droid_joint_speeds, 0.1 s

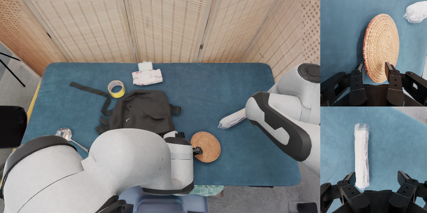R joints -11 4 -2 -130 -9 139 5, 532 -389 199, 7 -12 -99, -84 -55 1, 79. L joints -19 25 -25 -133 -132 162 31, 367 -144 40, 18 -66 -73, 18 -71 68, 38. Camera 216 2 888, 41 5 -91, 10 -99 -1

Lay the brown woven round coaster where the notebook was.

[0.00, 0.00, 0.00, 0.00, 0.00, 0.00, 0.00, 0.07, 0.39, -0.01, -0.63, -0.10, 1.26, 0.67, -1.30, 0.56]
